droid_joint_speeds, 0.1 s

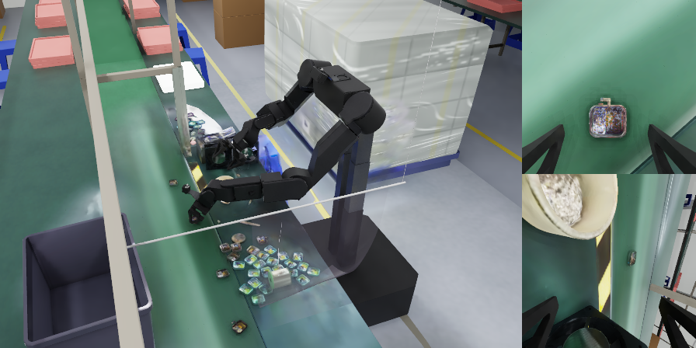R joints -14 37 30 -110 22 40 47, 437 -220 95, 78 3 -62, 62 0 78, 99. L joints 46 2 -19 41 11 -24 -55, 622 36 35, 39 -31 -87, -62 -78 0, 83. Camera 869 1485 1225, -28 -78 -56, -94 34 0

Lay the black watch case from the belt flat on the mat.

[0.00, 0.00, 0.00, 0.00, 0.00, 0.00, 0.00, 0.01, 0.00, 0.00, 0.00, 0.00, 0.00, 0.00, 0.00, 0.18]
